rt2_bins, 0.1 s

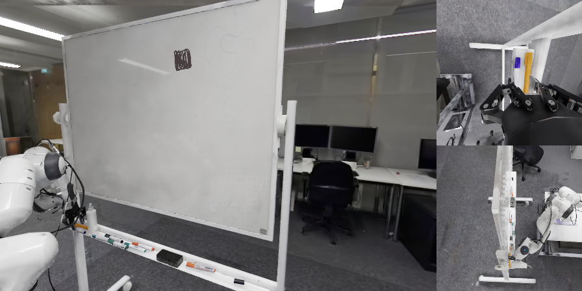R 499 535 23, 25 3 -97, 96 8 25, 45. Camera -191 -724 705, 89 44 -16, 44 -90 1

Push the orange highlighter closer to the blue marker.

0 130 128 123 129 128 127 44
